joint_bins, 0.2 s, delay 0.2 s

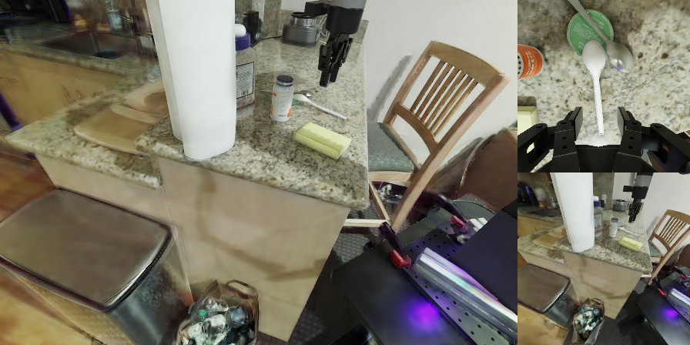R joints -180 -76 115 -128 -90 -23, 506 137 93, 0 0 -100, 40 -92 0, 41. Camera 32 621 323, 64 -40 -66, -48 -88 6

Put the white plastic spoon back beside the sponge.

129 131 127 127 128 127 124
